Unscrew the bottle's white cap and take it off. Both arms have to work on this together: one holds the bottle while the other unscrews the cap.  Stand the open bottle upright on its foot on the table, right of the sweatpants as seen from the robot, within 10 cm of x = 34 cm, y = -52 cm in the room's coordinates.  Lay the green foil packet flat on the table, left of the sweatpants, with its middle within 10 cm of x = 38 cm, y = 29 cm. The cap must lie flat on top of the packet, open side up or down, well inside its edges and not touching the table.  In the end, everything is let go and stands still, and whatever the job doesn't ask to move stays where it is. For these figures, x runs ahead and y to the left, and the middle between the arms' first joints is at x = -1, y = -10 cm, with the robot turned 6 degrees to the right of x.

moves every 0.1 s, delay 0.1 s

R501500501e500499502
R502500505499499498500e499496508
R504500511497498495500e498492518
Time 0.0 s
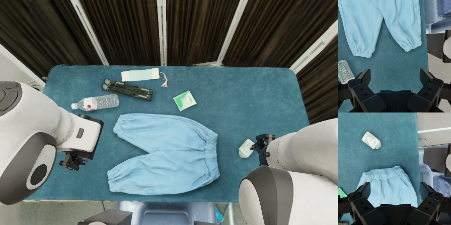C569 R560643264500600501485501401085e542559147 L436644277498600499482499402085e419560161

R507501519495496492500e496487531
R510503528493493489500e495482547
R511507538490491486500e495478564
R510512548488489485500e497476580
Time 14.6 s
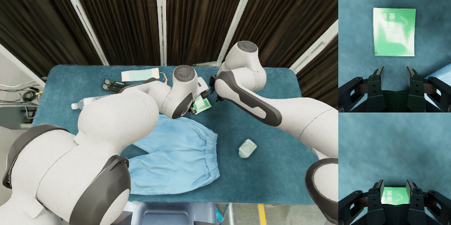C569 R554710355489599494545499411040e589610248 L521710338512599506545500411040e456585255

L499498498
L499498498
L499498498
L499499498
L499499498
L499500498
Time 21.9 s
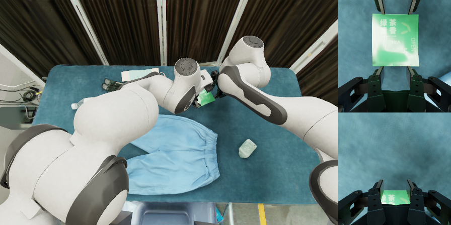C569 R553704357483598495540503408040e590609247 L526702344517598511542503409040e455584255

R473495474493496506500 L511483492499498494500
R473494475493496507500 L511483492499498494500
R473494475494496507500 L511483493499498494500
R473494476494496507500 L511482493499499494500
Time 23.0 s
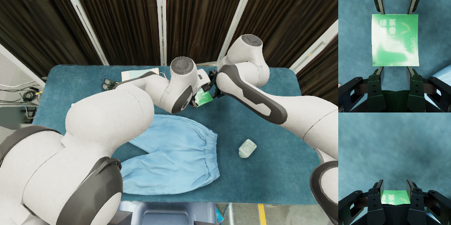C569 R548700356482598495541503409040e590607247 L522699343518598511542503409040e452580253

R436470454493500505500 L473465473499500494500
R446476457493500505500 L483470476499500495500
R444480455494500505500 L481472474500501495500
R453485460494500505500 L491477478500500494500
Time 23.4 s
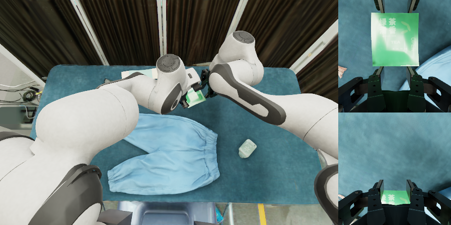C569 R538694352482598494541502409040e588603246 L511694339518598510541502409040e446574249

R448487458494501505500 L485479477500501494500
R441488457495501505500 L478480476501501494500
R439489457496502505500 L477481476501501494500
R434489456496502505500 L472482474502501495500
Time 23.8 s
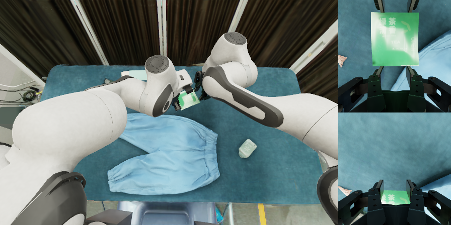C569 R529693348481598494539502408040e587600246 L502693336518598508539500408040e442569245

R432490454496502504500 L470482472502501495500
R434491455495501504500 L471483472502501495500
R432493454495502504500 L470484472502501495500
R431493454495502504500 L469485472502502495500
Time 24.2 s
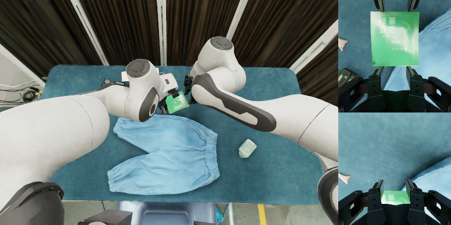C569 R517692343481598494537502407040e585598246 L489692331519598507537499407040e437565241

R432494455496502504500 L470485472502502495500
R432494455496502504500 L470486471502502496500
R432494455496502504500 L470486471502502496500
R433494455496502504500 L472486471502501496500
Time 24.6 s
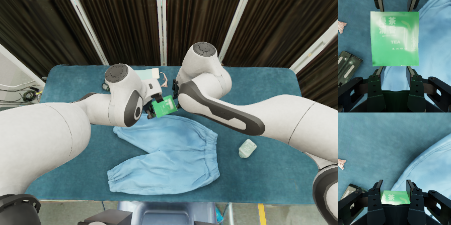C569 R503692337480598494534502406040e581596247 L476693326520598506534499406040e432561236

R433494455496502504500 L472487470502502496500
R433495455496503504500 L471488470503502497500
R434495456497503504500 L472488470503502497500
R433495456497503503500 L472489470502502497500
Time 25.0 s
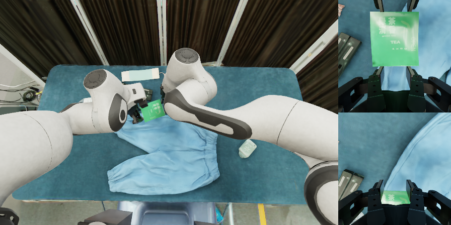C569 R490692332479598495531501405040e576594248 L462693321521598506531499405040e429559231

R433495456497503503500 L472489470502502497500
R434495457497502503500 L473489471502502497500
R434496457497502503500 L473490470502502497500
R435498457497503503500 L473490470501502497500
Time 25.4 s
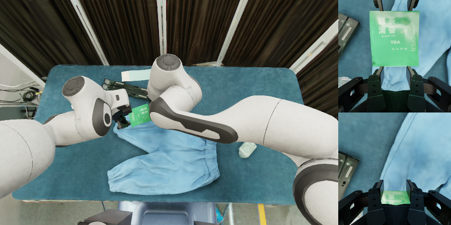C569 R476691326479598495529501404040e570593250 L448693317522597506528500404040e426557226

R436499458497503503500 L475490470501502497500
R437499458498503503500 L475490470501502497500
R437498458498503503500 L476489470500502497500
R439497459498503502500 L478489470500502497500
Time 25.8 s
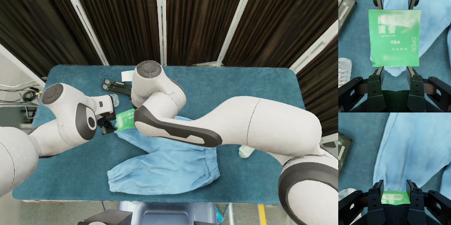C569 R462691320478597495526501403040e563593251 L434695312521598506525501403040e424555223

R439496459498503502500 L478488470500502496500
R439496460498502502500 L477486470500502496500
R440495462498502502500 L478485471500502496500
R439496463498502502500 L478484471500501495500
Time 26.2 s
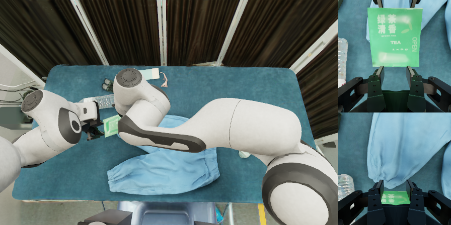C569 R448690313478597495523501403040e556592252 L420695306520598505522501403040e422555220

R439496464498502502500 L478484471500502496500
R440497465498503502500 L479485472500502496500
R440498465498503502500 L479486472500502496500
R440499464498503502500 L478488471500502496500
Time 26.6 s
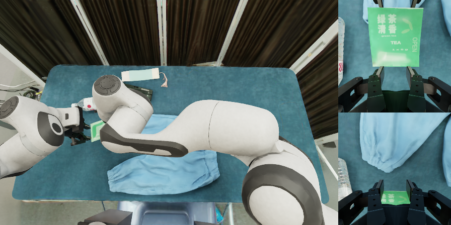C569 R435689308478598496520501402040e547593253 L407695301521598505520501402040e419554218

R443500466498503502500 L481489472499503496500
R443504466498502503500 L481493472499503497500
R443509467498502503500 L481497472499503497500
R451510471498502503500 L489498475499502496500
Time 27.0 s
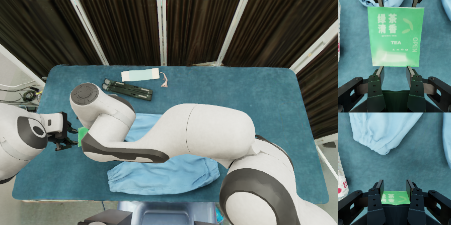C569 R422689302479598497517501401040e537594253 L394695297521598506518502402040e417554217

R452517472498502503500 L490506476498502496500
R451524473497502504500 L490514476498502496500
R459521477497501504500 L499513481498502496500
R461525480497501504500 L501518484498502496500
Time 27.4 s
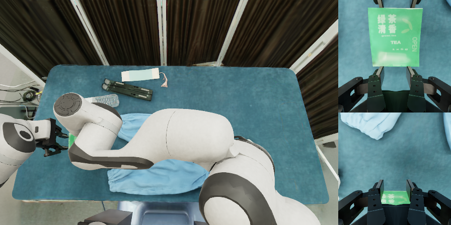C569 R413694297480598498516501401040e530596252 L384698291521598505516502401040e414555218

R463526483497502505500 L503522487498502496500
R465530485498502505500 L505527489499501496500
R465533485498502505500 L506532490499501495500
R472531488498501504500 L510530491499500495500
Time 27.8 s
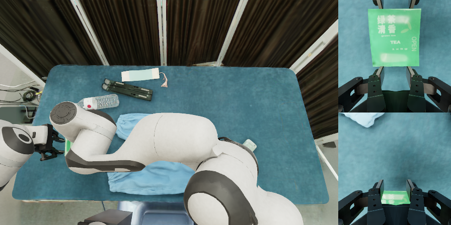C569 R408702294480598497515501401040e524601253 L379705289520598504514501401040e411557224

R478526490498501504500 L513526493499500495500
R483520493499501504500 L515519495499499495500
R488515496499501504500 L516513497500499495500
R491511497500501503500 L515509497500499496500
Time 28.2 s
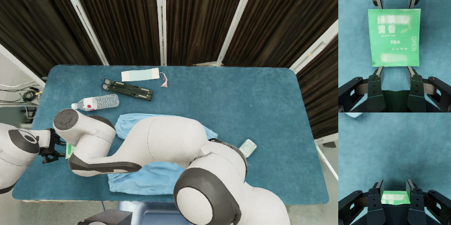C569 R406710292480598496515500401040e521606254 L377713288520598502514500401040e408560231

R494509497 L514506497501499497500
R494508497 L514506497501499497500
R494507497 L515506496501498496500
R495507497500502501500 L513506496501498497500
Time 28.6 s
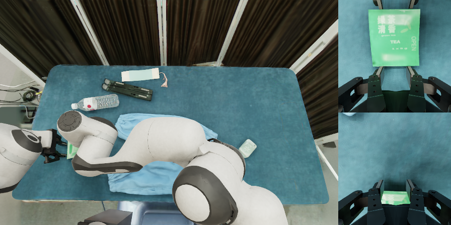C569 R406713293479598497516500401040e521608255 L377715288519598502513500401040e407561233

R497507498500502500500 L511505496501498497500
R497506498 L510504496501498498500
R499506499500501499500 L508504496
R501506500 L506504495500498499500
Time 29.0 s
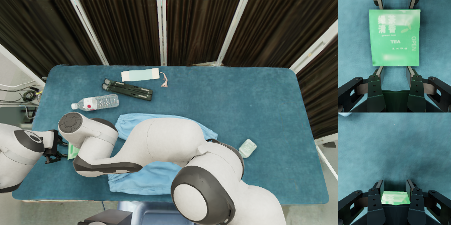C569 R406716292480598497515500401040e520609255 L377717288519598502513500401040e406562235

R501504500 L506503495
R500502500 L506503495
L506503495
L506503495
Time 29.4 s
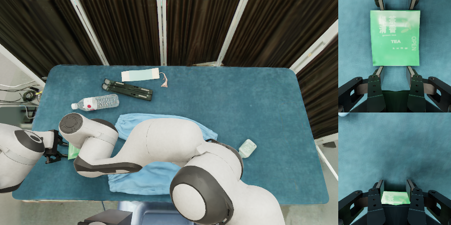C569 R406717292481598497515500401040e520609255 L377717288518598502513500401040e406562235

L506503495
L506503495
L506503495
L506503495
R503496500500501500540 L502501495
R505491501500501500540 L498500495
R508480502500500500540 L493493495
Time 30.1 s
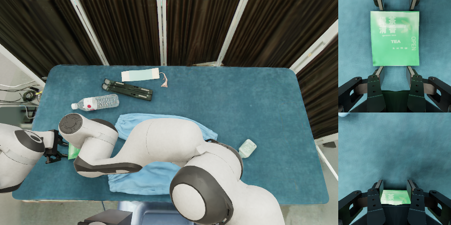C569 R406717292481598497514500401055e520609255 L377717288518598502513500401040e406562235

R510468504501500500530 L488485494
R511454511503500499518 L484472494500499499500
R513444517505500497506 L482460493500501499500
R513443528510500495500 L487448493500505499500
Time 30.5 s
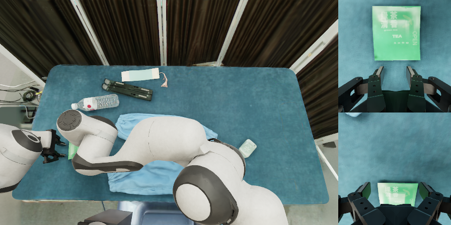C569 R406708296478598499513502401084e522606254 L372715288517599502512500401040e407561233

R511446538513500493500 L494440492501509499500
R508459544516500493500 L500441492501512500500
R505472547517500492500 L503447490501514500500
R503484543516501493500 L505456488500513500500
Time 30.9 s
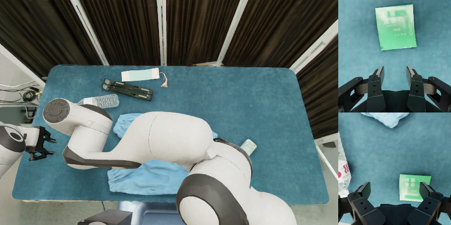C569 R407694308482597513513516402085e521601252 L368702290516599502500502400040e409558225

R502494543516501493500 L505462486500515501500
R502498545517502493500 L504465485500517501500
R501499544516501494500 L504467485500517501500
R499502546515501494500 L503464485500519501500
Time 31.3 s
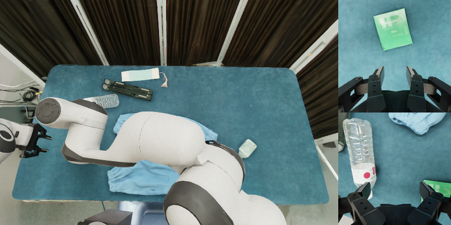C569 R407693321488595530513531406085e516602250 L368694291513599501485503401040e411555218

R497505547513501495500 L502461485500521502500
R497506539510501497500 L502465485500517501500
R497510537508502498500 L502462486500518502500
R498511535506501498500 L501459485500521503500
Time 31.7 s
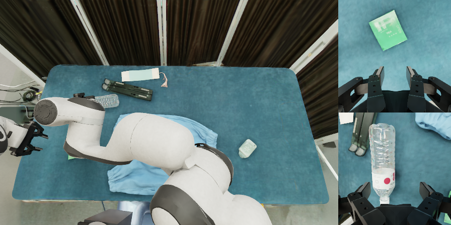C569 R406695332492591541514542410085e511607250 L367686291510599500467504406040e414553212

R498508526504501499500 L501456485500524503500
R499504518 L501453486500525503500
R499500510 L502452486500526504500
R500497506 L502454486500525504500
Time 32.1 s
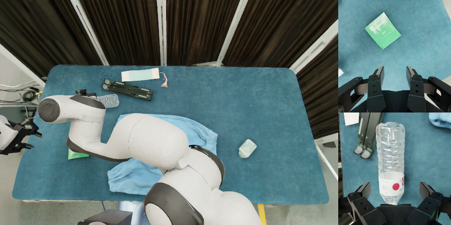C569 R406698338493590544512544411085e508612250 L366676291506600500445503417040e416552206

R501495505 L504464486500519503500
R502495504 L505469486500516502500
R503497503 L505474485499514502500
R503498502 L505477485498513501500
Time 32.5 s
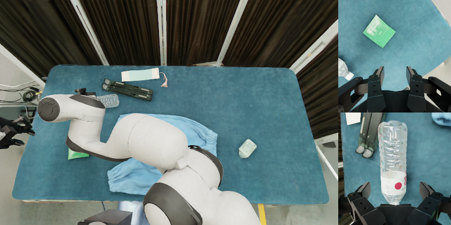C569 R405697339492589545513545412085e507612250 L365668291502600501430502428040e419552200

R502499500 L504478485498511501500
L504482485498508501500
L504483485499507501500
L504484485499507501500
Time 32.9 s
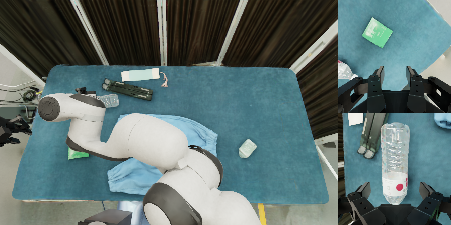C569 R406697339493589545514545412085e507612250 L365664292501600501424501435040e420551198

L505483484498508501500
L505482484498508501500
L505483484498506500500
L504486484498504500500
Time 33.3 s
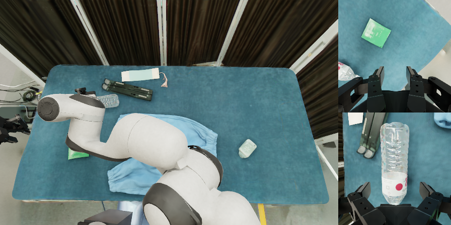C569 R406697339493589545514545412085e507612250 L365662292499600502420500440040e420551196

L504489484
L504491484
L504492484
L504492484
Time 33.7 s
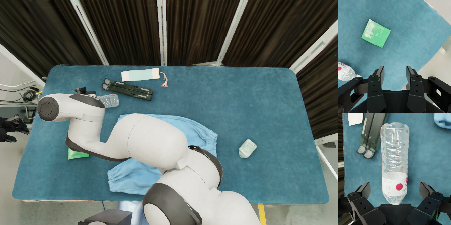C569 R406697339493589545514545412085e507612250 L365661291499600501419500441040e421551195

L504492486
L504494490
L504497493
L503501496
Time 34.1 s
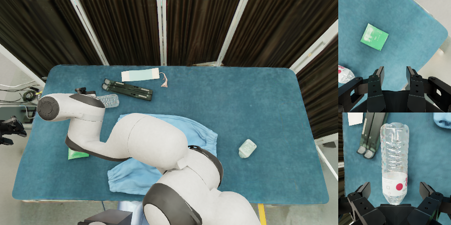C569 R406696339493589544513545412085e507612250 L365658288500600500419499442040e421552192

L503504498
L501504500
L500503501
L498502502
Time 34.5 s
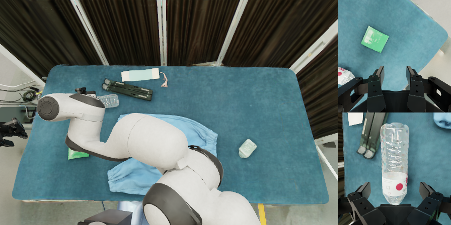C569 R406696339493589544514545412085e507612250 L366659287500600499419500442040e422552191

L498501503
L498501503
L498501503
L498501503
L498501502
L498501501
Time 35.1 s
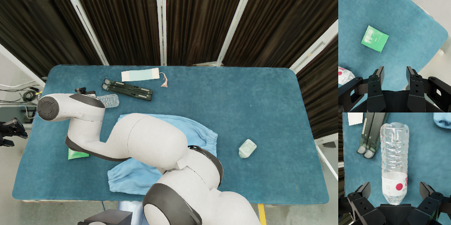C569 R406696339493589544514545412085e507612250 L366658288500600500419500442040e422552191

L499501501
L499501501
hold
hold
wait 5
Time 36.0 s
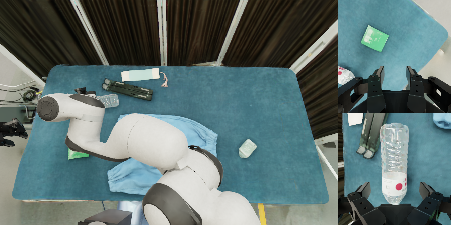C569 R406696339493589544514545412085e507612250 L366659288500600500419500442040e421552191

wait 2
R499506504
R498512507
R496521511
R493528515
R490526514
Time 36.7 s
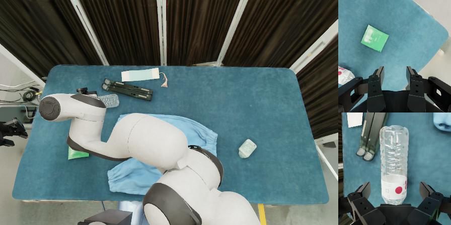C569 R407699340495589544514545412085e507614250 L366659288500600500419500442040e421552191

R488527516
R488525516
R488523517
R489521516
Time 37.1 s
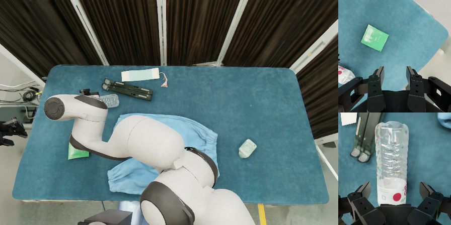C569 R407705342495590544514544411085e505620250 L366659288499600500419500442040e421552191

R490516514
R491514512
R492513512
R493513512
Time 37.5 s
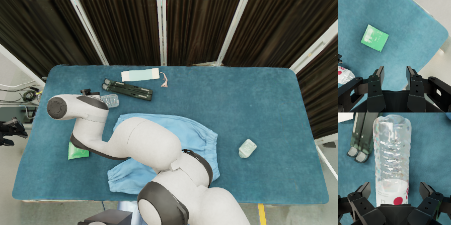C569 R406708344494590544514544411085e503624250 L366659288500600500419500442040e421552192

R493514512
R494515512
R494514511
R495512509
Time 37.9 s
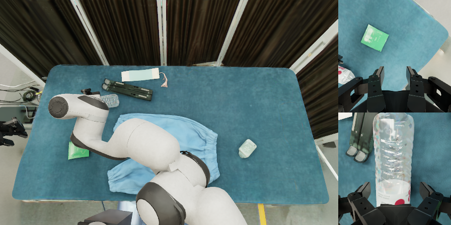C569 R405710345494590544514544411085e502627249 L366659288499600500419500442040e421552192

R495509508
R496507507
R496506507
R497506506
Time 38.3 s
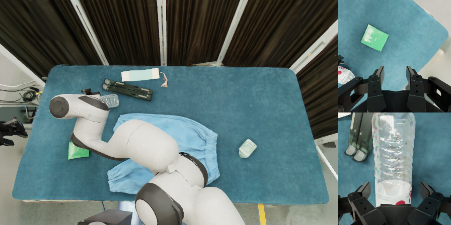C569 R404711346494590544515544411085e501630248 L366659288499600500419500442040e421552192

R498505507
R499502508
R500496510
R500493509
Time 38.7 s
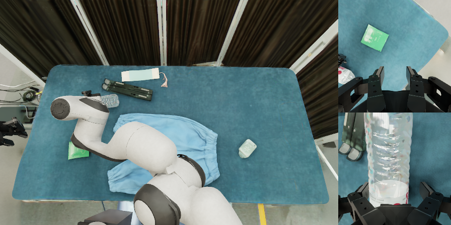C569 R404715346494590544515544411085e499633248 L366659288499600500419500442040e421552192

R500492506
R499495501
R499498498
R499500496
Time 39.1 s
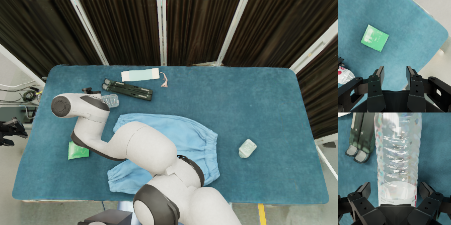C569 R404713348493589545514545412085e499634247 L366659288500600500419500442040e421552192

R499501497
R500501497
R501501498
R501501498
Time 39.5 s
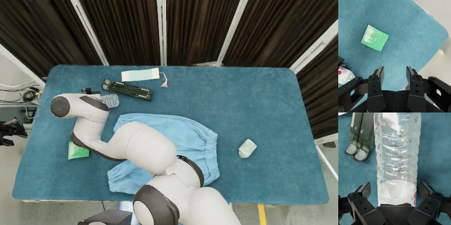C569 R403712348493589545514545412085e499634247 L366659288500600500419499442040e421552192

R501501498
R501501498
R502501499
R502500499
R502499500
R502499500
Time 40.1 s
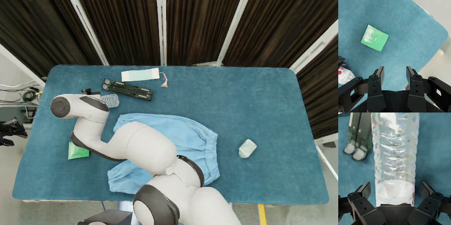C569 R404713347493589544514545412085e499634247 L366659288500600500419499442040e421552192

R501498501
R500497500
R500497500
R500498500
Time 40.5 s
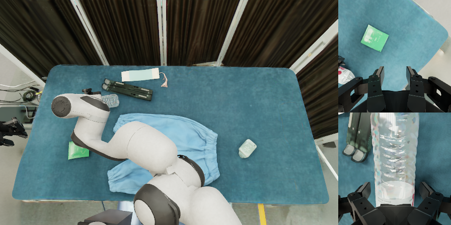C569 R404713347493590544514544412085e499633248 L366659288500600500419499442040e421552192

hold
hold
hold
hold
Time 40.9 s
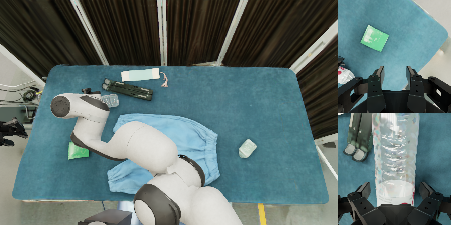C569 R404713347493590544514544412085e500633248 L366659288500600500419499442040e421552192

hold
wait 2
R499500501501500500460 L500500500500500500526
R499500501501500500460 L500500500500500500526
R499500501501500500460 L500500500500500500526
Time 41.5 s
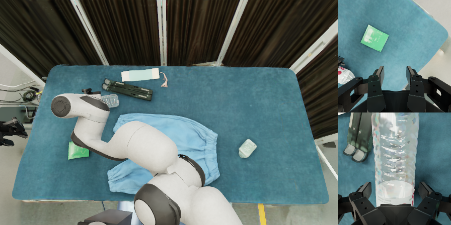C569 R404713347493590544514544412067e500633248 L366659288500600500419499442053e421552192

R500500501501500500460 L500500500500500500513
R500500500501500499460
R500500501501500499460
R500500501501500499460
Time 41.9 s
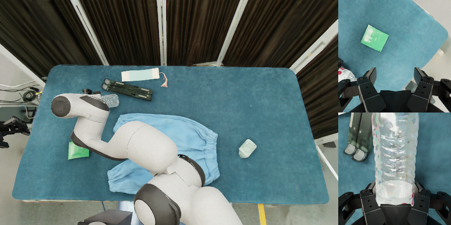C569 R404713347493590544514545412059e500633248 L366659288500600500419499442066e421552192

hold
hold
hold
hold
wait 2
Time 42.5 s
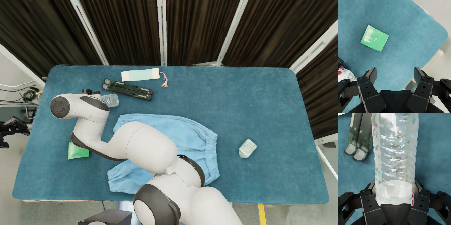C569 R404712347493589545515545412059e499633248 L366659288500600500419499442066e421552192

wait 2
R500497500
R500494500
R500484499
R501474499
R503462496499500501490 L508494500
R506455492498500503490 L517487501
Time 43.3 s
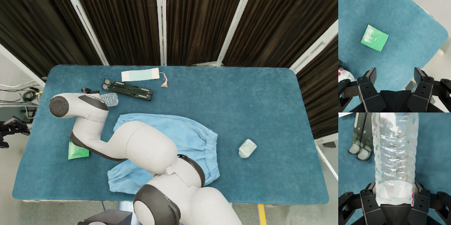C569 R403708348493588546514547413059e501629248 L366659288500600499419499442066e422552191

R513455486496499507490 L529476503
R520459481494498511490 L539467503
R528467476492497515490 L545461503
R534475472491496518490 L547459502503500499500
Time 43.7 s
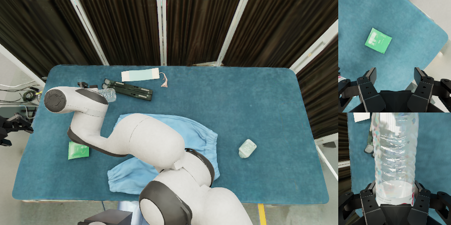C569 R405696348486588546509547412059e508618251 L373653289499600497419497442066e424552189

R533483470491496517490 L542465500504500498500
R534485466491496518490 L542468500504500498500
R533483463491496519490 L543469501503500497500
R528482464492496517490 L541473501503500496500
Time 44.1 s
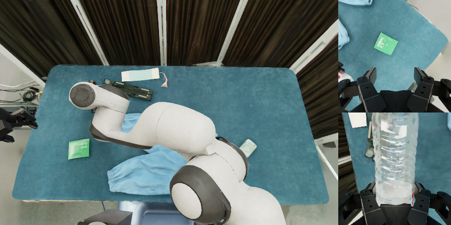C569 R415692345469586540503544410059e525607256 L383643290497600498419496442066e427553182

R530479463492496518490 L546475503503500496500
R533477464492496518490 L549478504503500496500
R530478466492497517490 L548481503503500496500
R532478466492497518490 L552486502503500496500
